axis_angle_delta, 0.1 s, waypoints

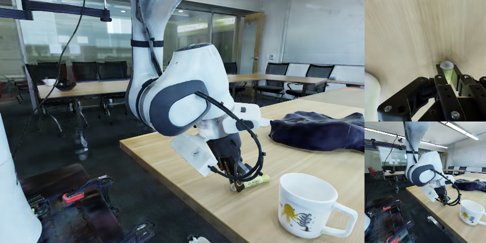R 469 -113 20, 37 -9 -92, 23 97 0, 17. Camera 74 -387 322, 60 75 -29, 78 -62 1

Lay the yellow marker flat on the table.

position: 0.1 0.0 -0.2; rotation: -0.48 -0.30 -0.82 0.4; gripper: 0.0
